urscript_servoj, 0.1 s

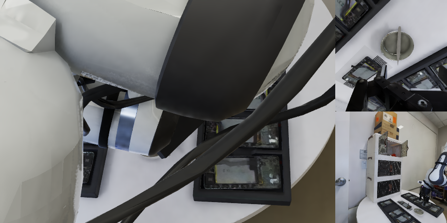R joints -49 31 32 -150 -13 181 -57, 447 -34 118, 18 21 -96, -76 65 0, 88. Camera 0 -207 864, 53 14 -83, 8 -99 -12
servoj([-0.8509, 0.5384, 0.5580, -2.6101, -0.2278, 3.1606, -0.9973])
rq_move(0)

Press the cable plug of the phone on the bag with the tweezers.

servoj([-0.8562, 0.5273, 0.5629, -2.6163, -0.2279, 3.1533, -0.9934])
